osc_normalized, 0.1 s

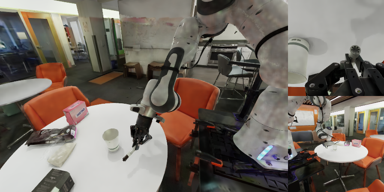R 489 113 91, 18 49 -85, -92 38 3, 17. Camera 294 451 587, 33 -81 -48, -93 -36 -4

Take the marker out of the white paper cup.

[0.001, 0.001, -0.051, 0.023, -0.009, 0.040, 0.99]
